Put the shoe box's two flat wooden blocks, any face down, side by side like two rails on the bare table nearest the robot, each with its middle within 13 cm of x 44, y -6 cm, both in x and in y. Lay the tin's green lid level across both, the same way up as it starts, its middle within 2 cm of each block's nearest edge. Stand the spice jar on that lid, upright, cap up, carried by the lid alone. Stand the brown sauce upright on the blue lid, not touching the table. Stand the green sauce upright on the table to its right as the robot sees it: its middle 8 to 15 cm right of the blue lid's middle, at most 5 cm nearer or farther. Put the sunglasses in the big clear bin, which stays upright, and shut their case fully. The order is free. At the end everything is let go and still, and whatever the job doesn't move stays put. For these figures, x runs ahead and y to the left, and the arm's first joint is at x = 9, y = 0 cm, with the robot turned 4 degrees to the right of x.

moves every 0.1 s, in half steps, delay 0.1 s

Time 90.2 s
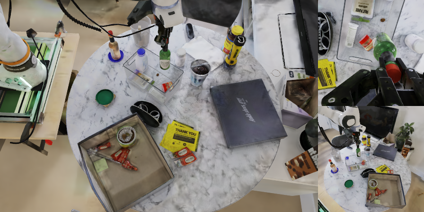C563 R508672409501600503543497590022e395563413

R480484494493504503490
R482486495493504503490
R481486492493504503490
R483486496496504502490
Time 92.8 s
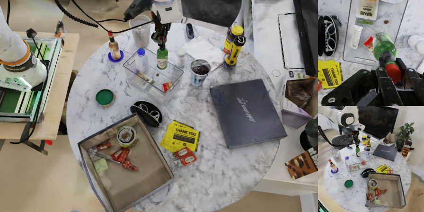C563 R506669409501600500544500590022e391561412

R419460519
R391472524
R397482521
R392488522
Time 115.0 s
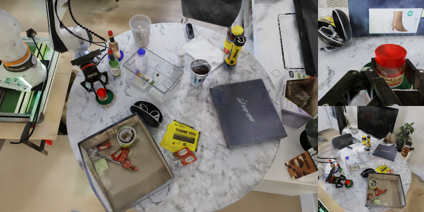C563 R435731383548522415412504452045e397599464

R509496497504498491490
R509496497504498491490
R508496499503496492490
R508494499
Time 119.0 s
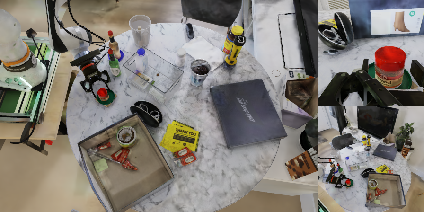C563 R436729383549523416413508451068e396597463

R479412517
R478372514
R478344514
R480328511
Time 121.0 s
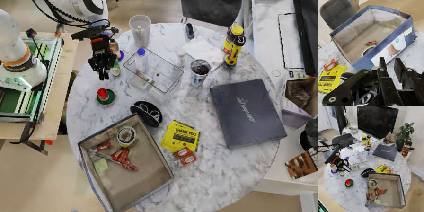C563 R448690377507543410412545514020e383559420

R560526481516546467500e554530528
R560526481514546469500
R560526481514546469500
R559528485514546469500
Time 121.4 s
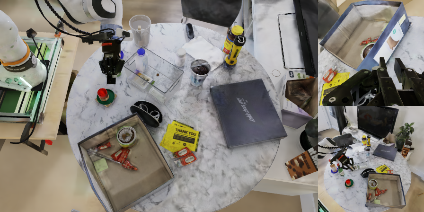C563 R455692373494553415424553538020e388561421

R558530490514546469500
R558532490514544469500
R560534488513544470500
R561534486515546471500
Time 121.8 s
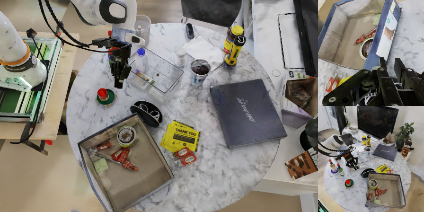C563 R462695371485564424442556559020e392563420

R559534485515546471500
R561534486515546471500
R561534486515546471500
R560536488514546473500
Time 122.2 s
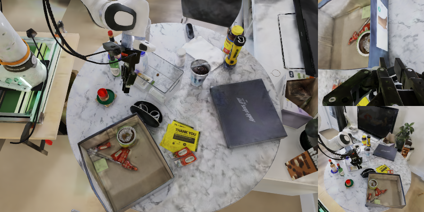C563 R469698368479574436465555576020e397566419

R558538490515546474500
R559540492515546474500
R561542493515546474500
R559542495517546475500
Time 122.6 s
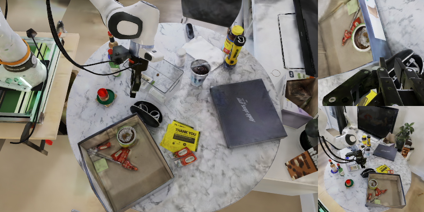C563 R477700364477584452493548587020e402569416

R558544497517546475500
R554548499517546475500
R549552503519546477500
R544558506519546477500
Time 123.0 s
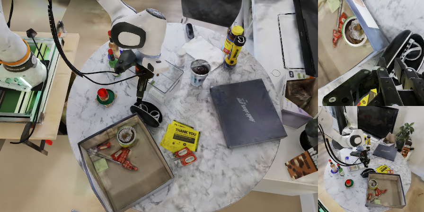C563 R483703361480591464515539591020e406571413

R539562510519546477500
R534564514518542478500
R526562518517538483500
R521558519515532486500
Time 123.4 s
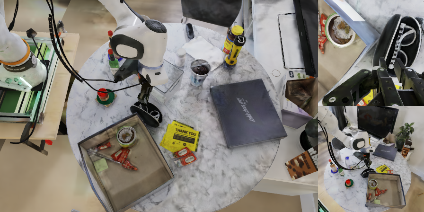C563 R487708360486596477537527589020e409573410

R517550521511524491500
R513546524508522491500
R510546524509520494500
R509548526510520492500
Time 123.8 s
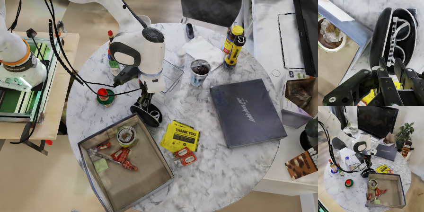C563 R489712360490598484548519586020e410574407

R504550525510520492500
R501546523509518494500
R498540523506514499500
R497534522504510501500
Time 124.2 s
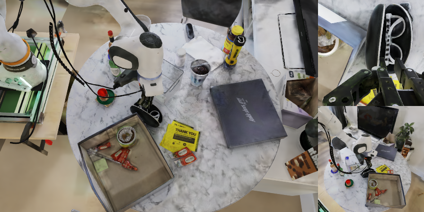C563 R490714360493599487553515583020e411575406

R497530525503508502500
R497530525503506502500
R497530525503506502500
R498526520
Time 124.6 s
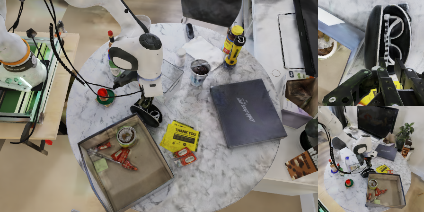C563 R490715362493599488555514583020e412575406

R499520512
R500510503
R504502498
R505496496
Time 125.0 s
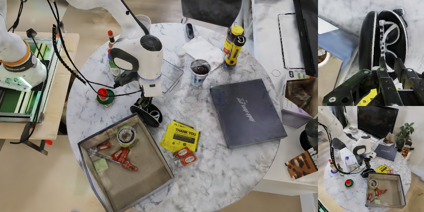C563 R489719364492599489556514582020e413577407

R507494497
R506494499
R502496501
hold
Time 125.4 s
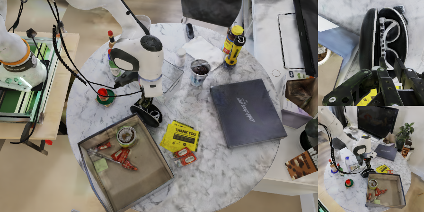C563 R490718363493599489556514582020e413577406

R496500502
R496500502
R496500502
R496500502
R496500502
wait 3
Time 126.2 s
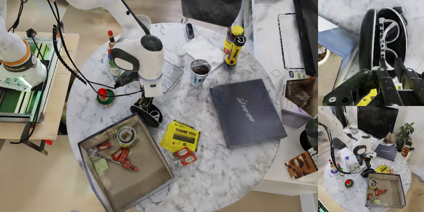C563 R490718363492599489556514582020e413577406

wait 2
R498514499
R498530499
R497546500
R498554499
R503546495
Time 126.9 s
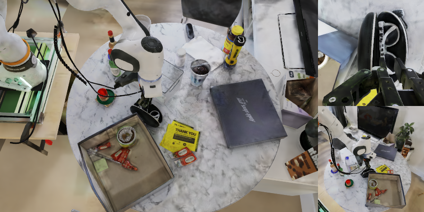C563 R488722365490599490556514582020e414578407

R507542493
R511536491
R513530492
R513522492
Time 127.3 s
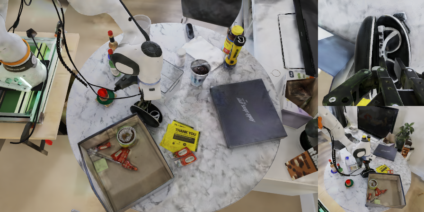C563 R488727365490599489556515581020e417581407

R511514491
R511510491499498494511
R510508490499498494511
R509508487499496494519
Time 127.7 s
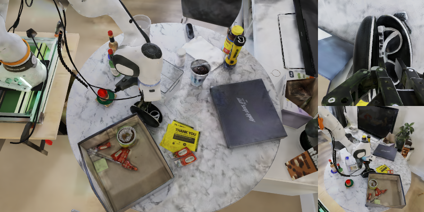C563 R488728365490599489556515581031e418582407

R507508483498496496510
R508508481500498497517
R512508479500498497508
R516508480498498496507
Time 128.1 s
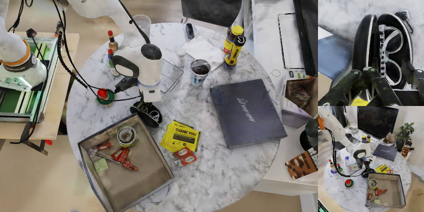C563 R488728363490599489556515581049e418582406

R521508480
R517508485
R514508488
R511508491
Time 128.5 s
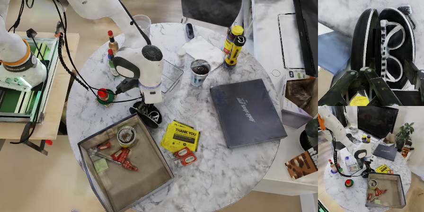C563 R489728362491599489556515581049e418583406

R510506490
R508506491
R508506491
R507506493
R506506495
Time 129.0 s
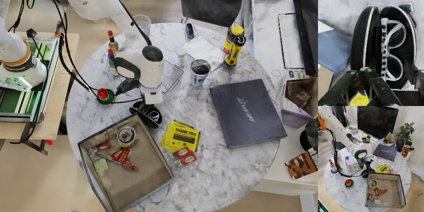C563 R490729361491599488556515582049e419583406

R505504496
hold
hold
hold
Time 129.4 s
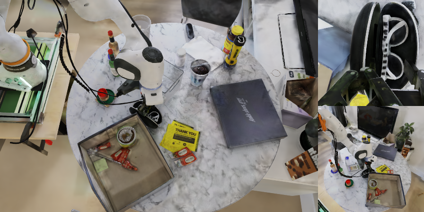C563 R490729361492599488556515582049e419584405

hold
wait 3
R499498502503500500470
R499498502503500500470
R499498502500500500473
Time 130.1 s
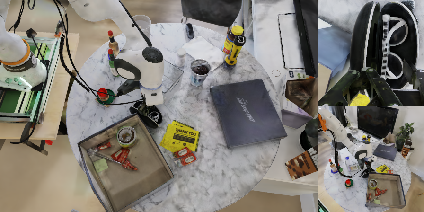C563 R490730361492599488556514582036e419584405

R498496499500500500483
R492502501494500505493
R487506501486502510500
R480512501480502515500
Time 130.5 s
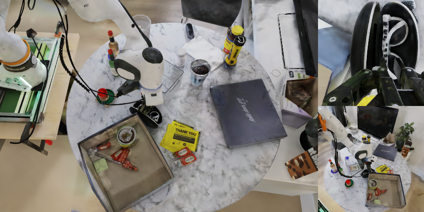C563 R490730361492599488555514582019e420584406

R475518497473504518500
R479524495477504516500
R485528490482504512500
R489528485487504508500
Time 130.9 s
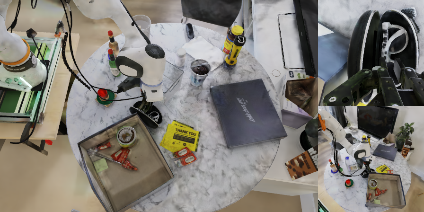C563 R488733363487597482555523581019e421587410

R490526479488504506500
R495516479489502505500
R498510482491502503500
R501502484491502503500
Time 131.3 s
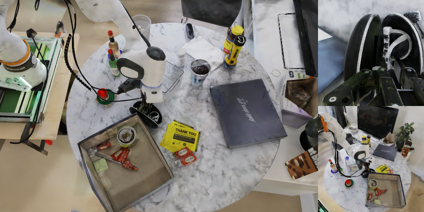C563 R487736362485597480554525580019e423589411

R500500486492502501500
R500498486492502501481
R499498484492502501481
R499500487493502503485
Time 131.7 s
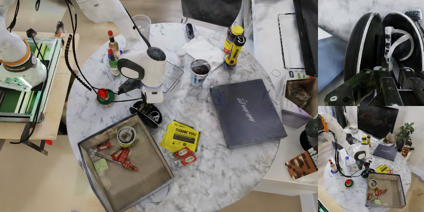C563 R487736361485597479555526580009e423590411

R499502494494502501491
R498502499496502502491
R497502500498500503491
R496490499
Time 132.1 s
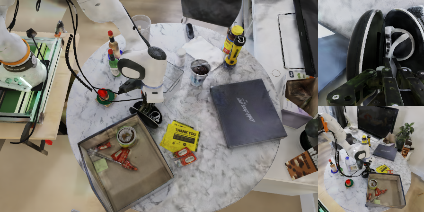C563 R487736360484596477555528579009e423590412

R494480501
R494466501
R495452504
R494436508
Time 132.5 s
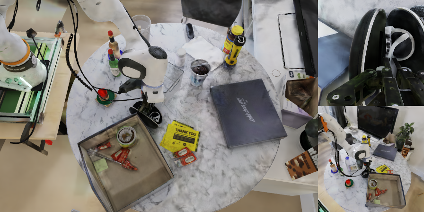C563 R487735359483595475554530578009e422589413

R493424510
R491410513
R487400515506502499491
R483404517507502497491
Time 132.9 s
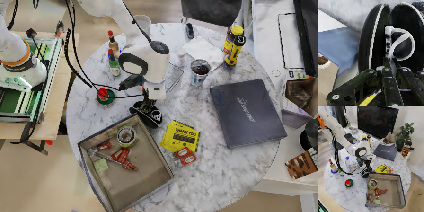C563 R489725358483595474554531578009e419585413

R480410518507502497491
R477436518507500500491
R476460517507500500491
R476478517507500500491
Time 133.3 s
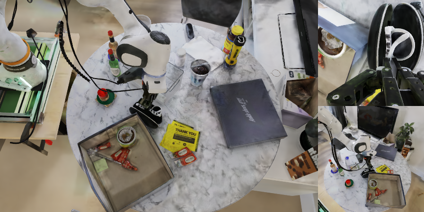C563 R489716359484595475555530578009e415580413

R479488517
R480490515
R484488516
R488488514
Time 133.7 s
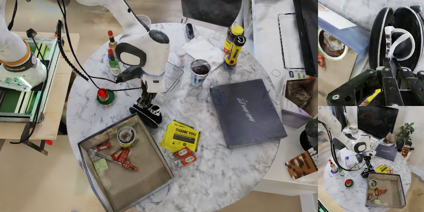C563 R487716359483595475555530578009e414578413

R492488511
R495492507
R498496503
hold
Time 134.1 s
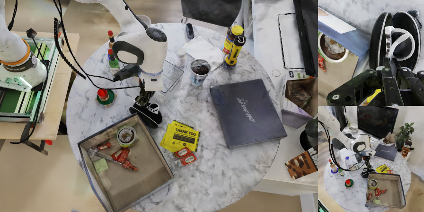C563 R486714360484596477556528578009e412576412

R503506500
R503506500
R504506498
R503506495
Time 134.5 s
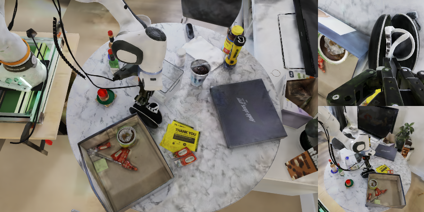C563 R486714361484596477555528579009e412576412

R505504493
R505504493
R503504495
R505504496
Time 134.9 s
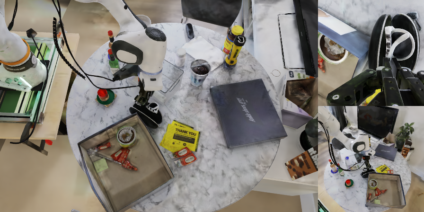C563 R486714361483596477555528579008e412576412

R507504497
R506504499
R507502497
R507502497
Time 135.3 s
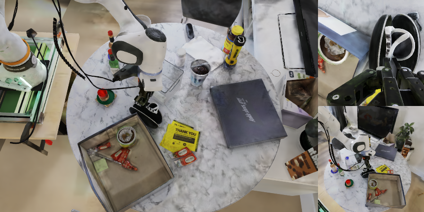C563 R485714361483596477555528579008e412576412

R506500499
R504500501
hold
hold
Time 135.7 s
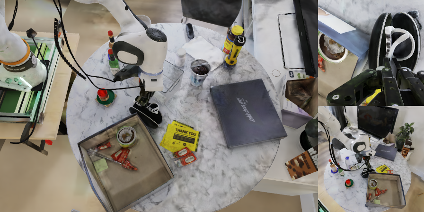C563 R486714360483596477555528579008e412576412

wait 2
R500478503501502498491
R503456507502504497491
R515426535507508493491
R521402561511510491491
R525404583513512492491
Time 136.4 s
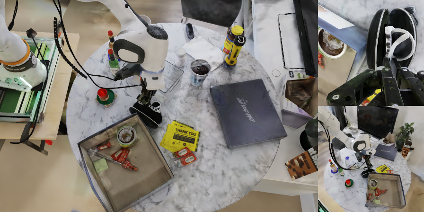C563 R490709362487597478556525579008e410574412

R524418599512512494491
R523438604511512495491
R510464577508512499491
R511470576508512499491
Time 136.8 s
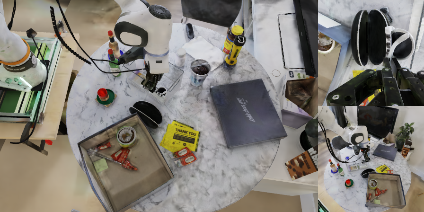C563 R496698376491598483559519578008e405570413

R513470575510512500491
R521464585511512498491
R514468571508510499491
R517474577509512497491
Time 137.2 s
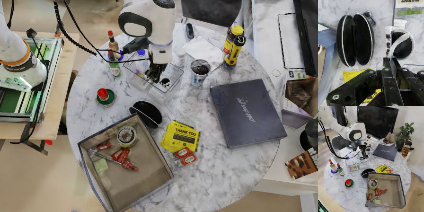C563 R500696384492599486561516577008e405570414

R518482583512512496491
R518486586512514496491
R517516577512514496491
R513546565512514496491
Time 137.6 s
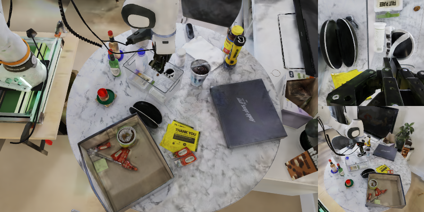C563 R505695396496600492565509575008e405571416

R507548542509512497491
R507568522508512496491
R503582509508512496491
R502568504507510497491
